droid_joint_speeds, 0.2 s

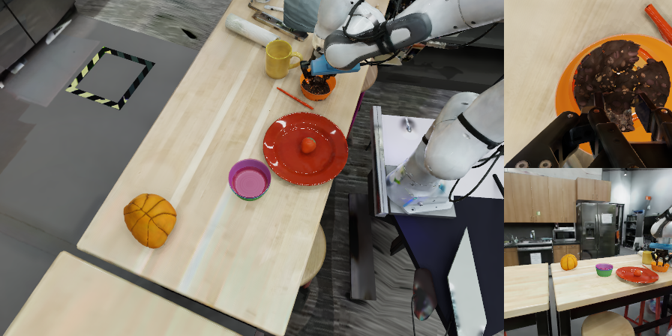R joints -27 -14 -14 -148 -5 135 44, 323 -283 38, 0 0 -100, 99 16 0, 37. Camera 481 494 904, 4 -45 -89, -100 -7 -1

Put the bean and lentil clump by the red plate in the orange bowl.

[0.08, 0.11, 0.23, 0.43, -0.22, -0.58, 0.11, 0.76]
